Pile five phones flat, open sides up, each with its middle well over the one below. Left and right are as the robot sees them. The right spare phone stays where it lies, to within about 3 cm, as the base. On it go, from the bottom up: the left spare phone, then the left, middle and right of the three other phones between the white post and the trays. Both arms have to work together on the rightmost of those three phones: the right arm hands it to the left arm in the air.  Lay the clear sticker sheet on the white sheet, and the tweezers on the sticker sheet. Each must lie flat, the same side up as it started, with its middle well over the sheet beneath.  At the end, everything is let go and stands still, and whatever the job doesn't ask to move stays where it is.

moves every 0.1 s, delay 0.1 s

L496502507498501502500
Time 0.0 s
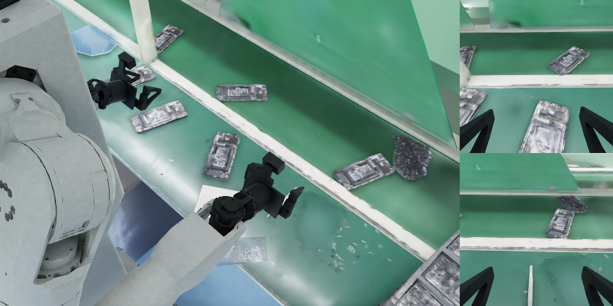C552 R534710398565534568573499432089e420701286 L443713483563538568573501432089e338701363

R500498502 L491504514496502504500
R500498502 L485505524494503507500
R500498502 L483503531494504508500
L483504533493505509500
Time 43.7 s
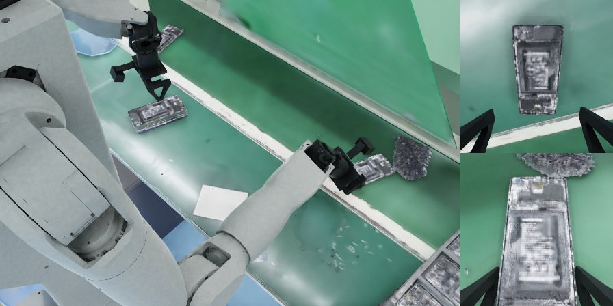C552 R587748427561574528541500409075e480705332 L445718480500600500454500589089e341635492

R499501500500500501505
R500501500
R499501502
hold
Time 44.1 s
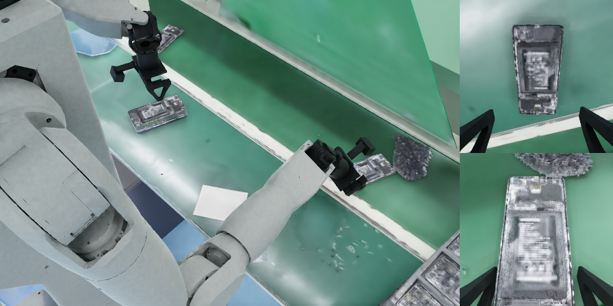C552 R587748426561574527541500409080e480705332 L445718480500600500454500589089e341635492

R499501501
hold
R499503501
R499504501
R499504501
R499504501
R499504501500500500475e505499495
R499504501500500500475e505499495
R500504499500500501480
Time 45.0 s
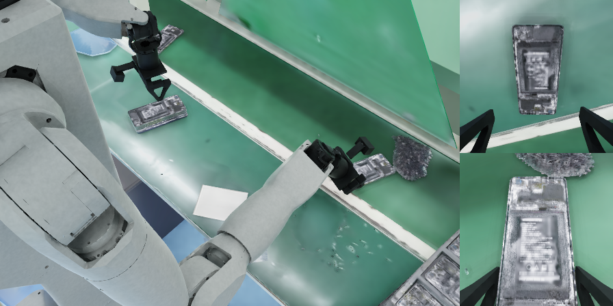C552 R587748427562574528541499409075e480705332 L445718480500600500454500589089e341635492

R500504498500499501480e503499497
R500504498500500501480
R500503498
R499504499
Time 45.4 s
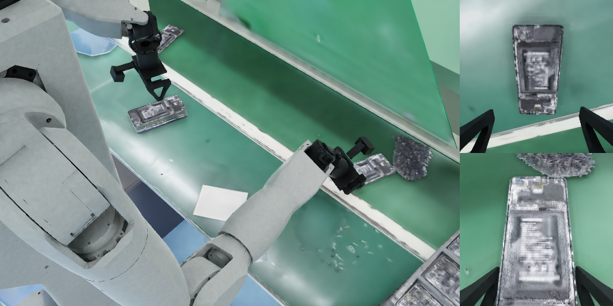C552 R587748427562574528542500409075e481705331 L445718480500600500454500589089e341635492

R499504499
R499503499
R499503499
R500504498
R500503498
R499504499
R499504499
R499504499
R500503499
R500503498
R499504498
R501500501
R503495503
R504490503
R505485504
R503475505e509497498
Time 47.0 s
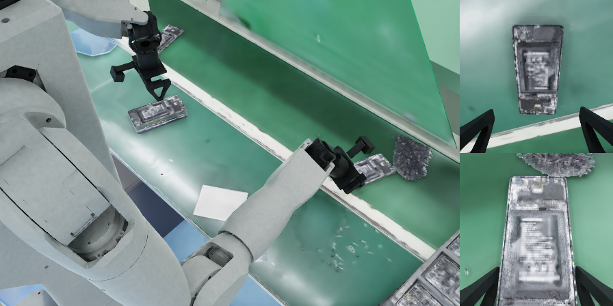C552 R587747427561575527542498409075e482705331 L445718480500600500454500589089e341635492

R503466504e509497496
R504462503
R505458503500500497490
R500500500500500500490
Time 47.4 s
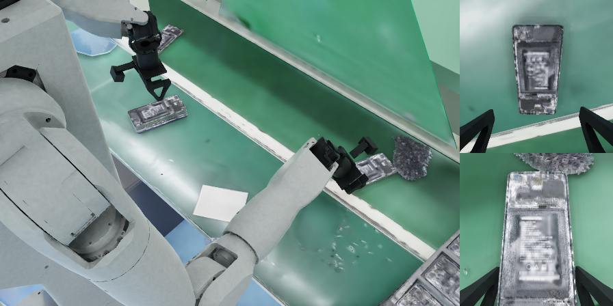C552 R587747426558577527541500409075e484704330 L445718480500600500454500589089e341635492

R500500500
R498493501
R500500503
R501504503
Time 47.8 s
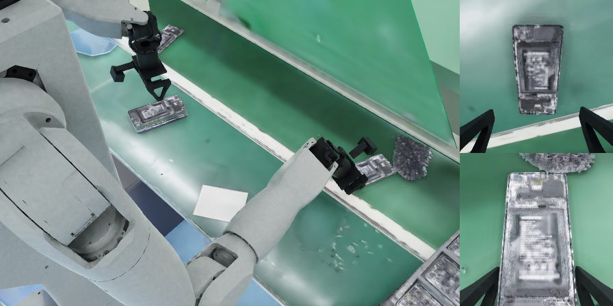C552 R587748426558577526542500409075e484704331 L445718480500600500454500589089e341635492

R501503502
R500503503
R500503502
R500503502
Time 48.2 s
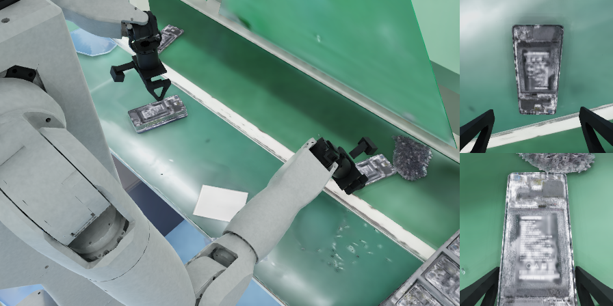C552 R587748426558577526541500409075e484704331 L445718480500600500454500589089e341635492

R501500505
R502497507
R500496510
R500500500500500500490
R500500500
R502501495
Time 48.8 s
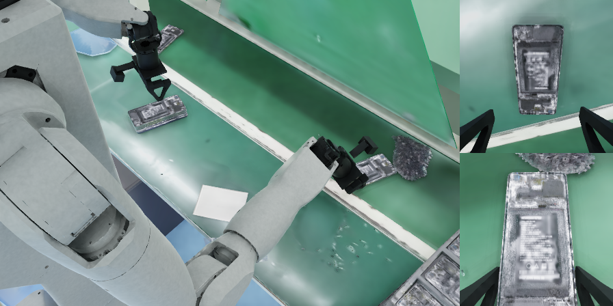C552 R588748426558577525541499409075e484704331 L445718480500600500454500589089e341635492

R500502497
R499501498
R499501499
R499501498
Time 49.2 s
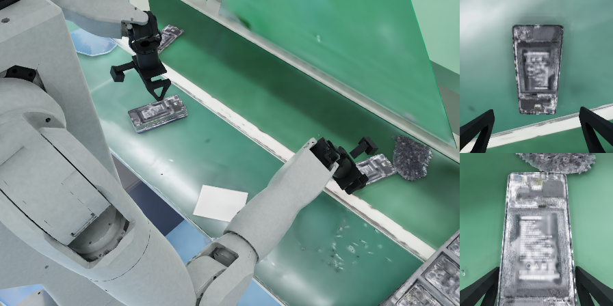C552 R588748426558577526541500409075e484704331 L445718480500600500454500589089e341635492

R498501500
R497500502501499501490
R496500503
R496500504
R496499505e506498496
R496499506e507498496
R495499508
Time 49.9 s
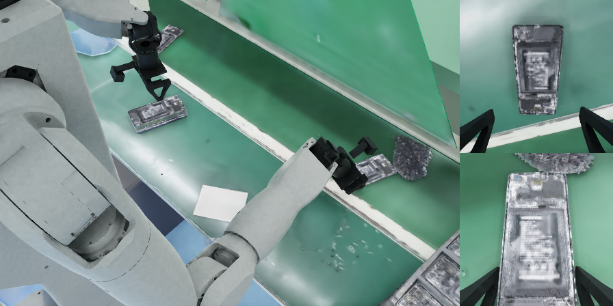C552 R588748426559577526541499409075e485704330 L445718480500600500454500589089e341635492

R496498507
R495498509
R493498512
R493498512
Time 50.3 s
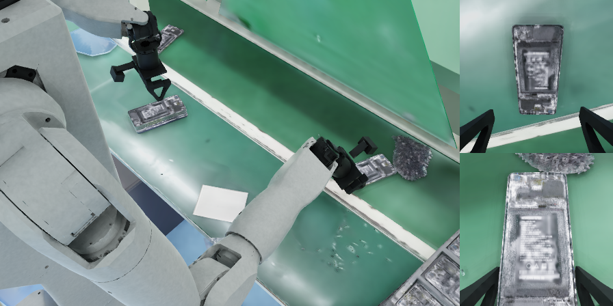C552 R588748426559577525541498409075e486703329 L445718480500600500454500589089e341635492

R492497514e503499503
R491497516502498501490e504498503
R491496518503498501490
R491497518504498502490
